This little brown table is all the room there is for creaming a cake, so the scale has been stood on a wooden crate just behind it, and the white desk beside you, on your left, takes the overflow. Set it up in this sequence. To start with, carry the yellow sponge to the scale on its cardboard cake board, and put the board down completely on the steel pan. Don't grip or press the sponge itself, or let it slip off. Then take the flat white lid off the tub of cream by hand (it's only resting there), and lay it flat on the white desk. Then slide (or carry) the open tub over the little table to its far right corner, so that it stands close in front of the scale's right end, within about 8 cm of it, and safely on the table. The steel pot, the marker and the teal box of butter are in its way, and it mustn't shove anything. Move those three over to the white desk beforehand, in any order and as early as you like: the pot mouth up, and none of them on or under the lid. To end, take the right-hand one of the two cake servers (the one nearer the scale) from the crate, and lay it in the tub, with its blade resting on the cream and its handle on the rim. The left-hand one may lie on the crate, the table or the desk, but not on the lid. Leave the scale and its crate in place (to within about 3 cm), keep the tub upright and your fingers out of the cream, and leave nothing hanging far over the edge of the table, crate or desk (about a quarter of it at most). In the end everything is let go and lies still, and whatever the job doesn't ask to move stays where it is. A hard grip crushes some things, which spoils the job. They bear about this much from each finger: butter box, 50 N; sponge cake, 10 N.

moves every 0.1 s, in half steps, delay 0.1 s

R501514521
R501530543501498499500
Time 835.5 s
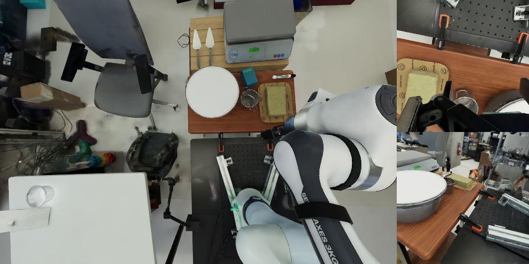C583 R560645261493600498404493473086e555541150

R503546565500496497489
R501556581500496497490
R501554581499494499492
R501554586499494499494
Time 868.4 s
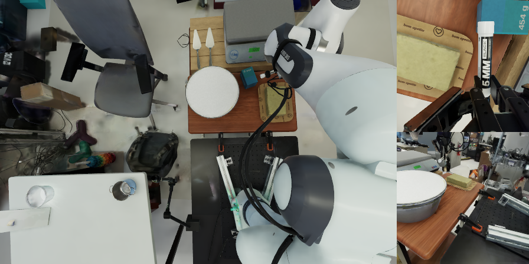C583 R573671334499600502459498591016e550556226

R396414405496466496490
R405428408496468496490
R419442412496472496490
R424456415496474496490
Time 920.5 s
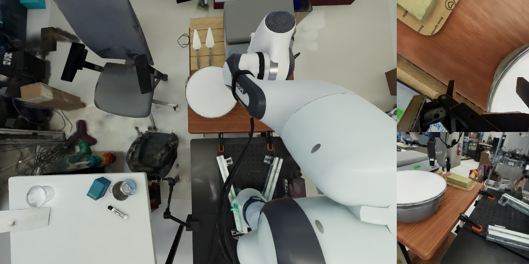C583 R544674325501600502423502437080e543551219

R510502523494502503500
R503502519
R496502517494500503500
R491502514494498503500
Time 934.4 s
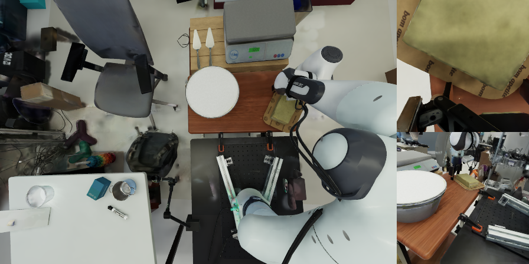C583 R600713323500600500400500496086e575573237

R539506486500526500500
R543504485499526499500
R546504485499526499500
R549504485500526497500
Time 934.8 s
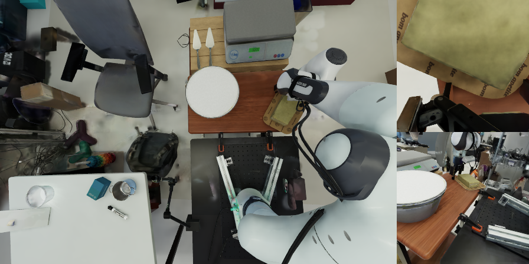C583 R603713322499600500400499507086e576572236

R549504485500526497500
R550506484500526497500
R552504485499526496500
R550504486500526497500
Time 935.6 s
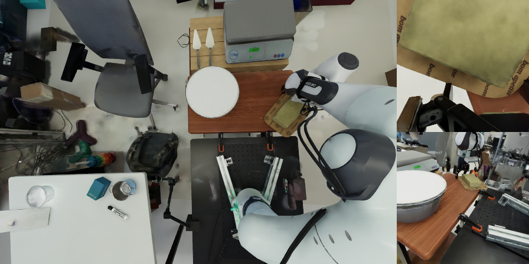C583 R612714317499600500404499530086e578572235

R528460507500512497500
R525420512500510497500
R522382515499510499500
R548364502499522499482
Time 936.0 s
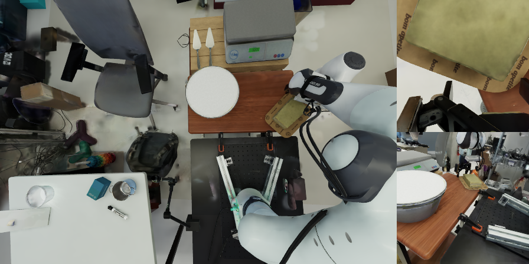C583 R615708317499600500406500534086e577569233

R573364490500534500482
R599380477500546500466
R612398468500550500476
R602418474500546500474
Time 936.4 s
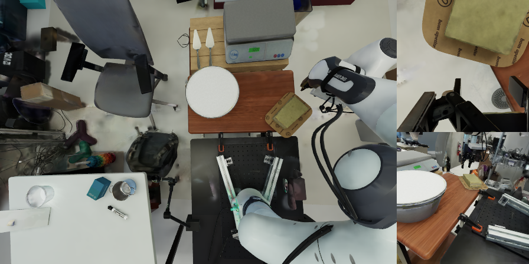C583 R627691312499600500413500550055e577562226

R586432484500540500484
R552454501500528500492
R526470514500518497500
R512480522500510497500
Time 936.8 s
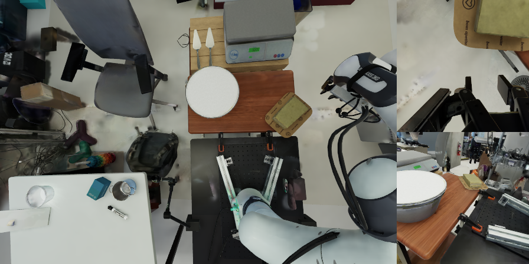C583 R637684307499600500422500563039e578559223

R505484523
R506484524
R508484523
R508486520
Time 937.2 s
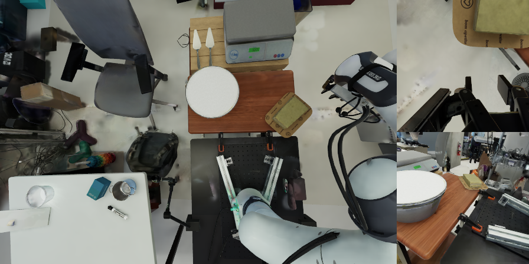C583 R637683309499600500424499564039e578559223

R508492514
R508500506
R507506502
R507508499
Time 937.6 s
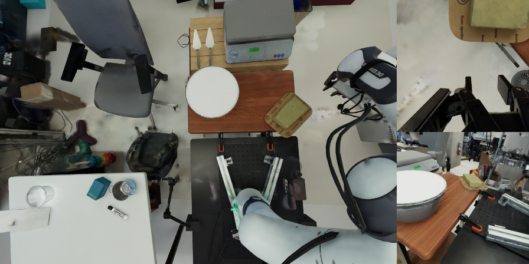C583 R637681310500600500424500565039e578560223

R504508499
R503504500
hold
hold
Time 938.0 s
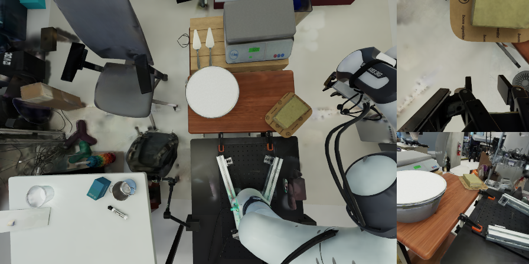C583 R638682311500600500424500565039e578560224

hold
hold
hold
hold
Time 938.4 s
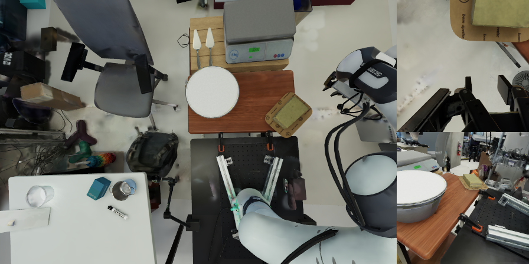C583 R638682311500600500424500565039e578560224

R502504493500500503500e503502500
R509516478495502507500e505508506
R516534455491504517500e512518513
R524554434488504525500e519530523
R526570422489504535500e526544534
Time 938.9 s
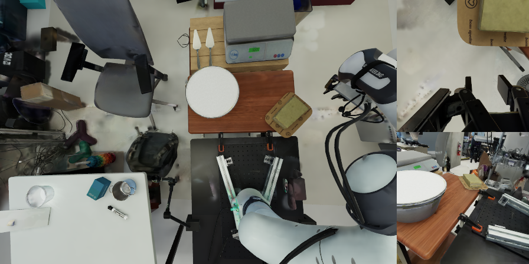C583 R640685304496600494425501567039e579562225

R527578418493504542500e528556542
R526578419498504548500e531568548
R524568429505502550500e529576552
R525556447515498549500e528582553
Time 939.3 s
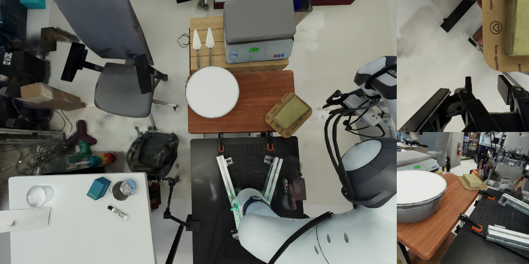C583 R644696288473596490430488570039e583569230

R527540467525494545500e525586553
R529526490534490540500e521588552
R532512511541486533500e516588547
R534498531547480525500e514588544
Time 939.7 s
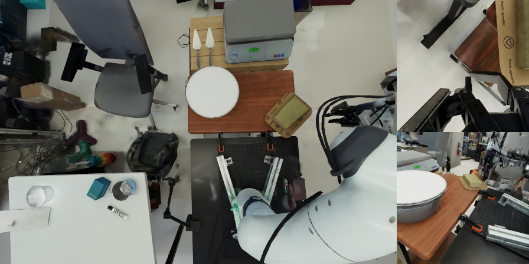C583 R647698281452588500434464566039e585579236

R536488545550476516500e510584540
R533482554552474509500e506578536
R530480556551472505500e504570531
R525480553545474502500e503562524
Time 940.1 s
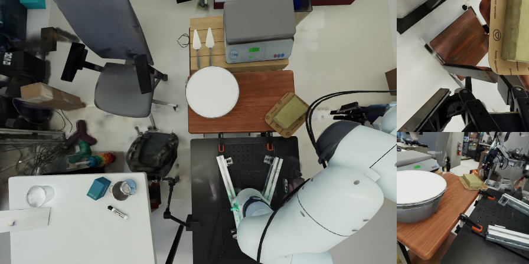C583 R651694287444582515432445548039e586588241

R519486545538476500500e503552519
R516496532528482498500e504540513
R513504520520490498500e505528509
R511508512514496498500
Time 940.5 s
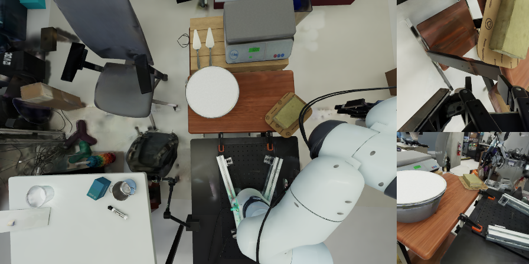C583 R652690292443579520428440534039e586593243

R510510507510498499500
R511508506510500499500
R511508506510500499500
R511508506511502500500
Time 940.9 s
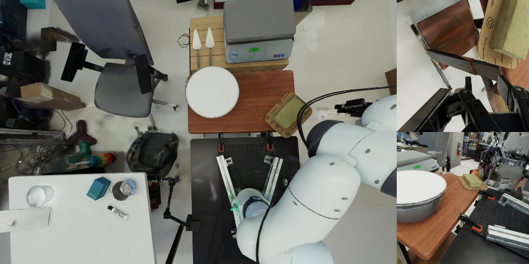C583 R653691292443580520427440532039e586594244

R508508503508502500500
R506506500
R504502499
hold
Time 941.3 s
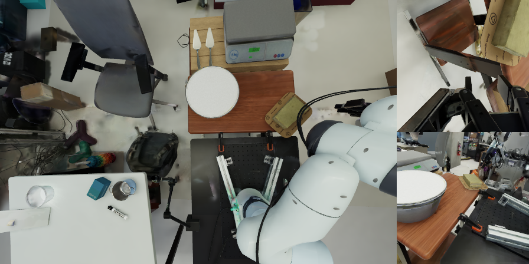C583 R654692293443579523427439530039e586595244

hold
R499496501
R496496501
R496496501
R496496501
R496496501
R496496501
R497496503
R493504498500502506500e504506499
R479524492503504519500e517528501
